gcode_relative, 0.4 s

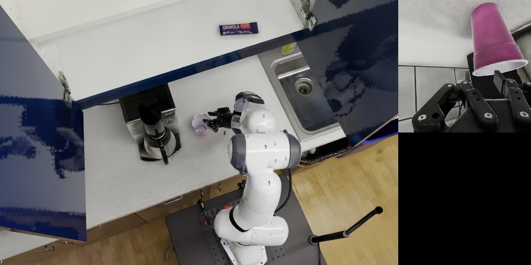R 549 -51 132, 59 57 -57, -62 78 13, 44. Camera -46 209 1693, 32 -12 -94, -34 -94 0

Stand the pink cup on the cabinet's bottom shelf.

G91 G1 X2.9 Y2.3 Z-4.1 A0.0 B0.0 C0.0 S44.1
